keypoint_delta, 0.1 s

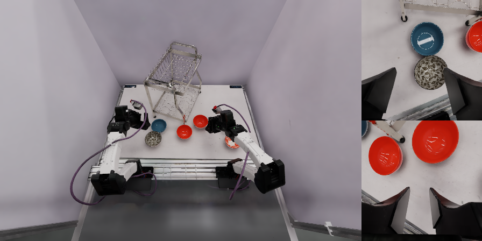R 175 839 449, -47 67 58, 88 28 39, 35. L -253 779 458, 33 67 66, 93 -14 -33, 85. Camera 982, -1 86 52, 100 2 0

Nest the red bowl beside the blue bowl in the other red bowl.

R452496518516490530529489520 L500500500
